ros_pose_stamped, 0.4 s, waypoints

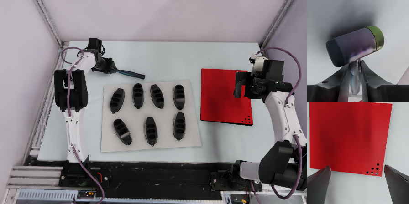R 330 -352 171, 63 1 -78, 0 -100 -1, 87. L 552 250 20, 43 -13 -90, 87 -22 45, 15. Camera -160 21 945, 49 1 -87, 2 -100 0
right_pose: {position: {x: 0.3297, y: -0.3523, z: 0.1710}, orientation: {x: -0.942, y: -0.001, z: -0.334, w: 0.004}}
right_gripper: {position: 0.0874}
left_pose: {position: {x: 0.5518, y: 0.2502, z: 0.0200}, orientation: {x: 0.770, y: 0.596, z: 0.133, w: 0.186}}
left_gripper: {position: 0.0154}

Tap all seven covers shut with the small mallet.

right_pose: {position: {x: 0.3299, y: -0.3524, z: 0.1699}, orientation: {x: -0.943, y: -0.001, z: -0.333, w: 0.004}}
right_gripper: {position: 0.0866}
left_pose: {position: {x: 0.5421, y: 0.2504, z: 0.0532}, orientation: {x: 0.771, y: 0.599, z: 0.123, w: 0.178}}
left_gripper: {position: 0.0000}
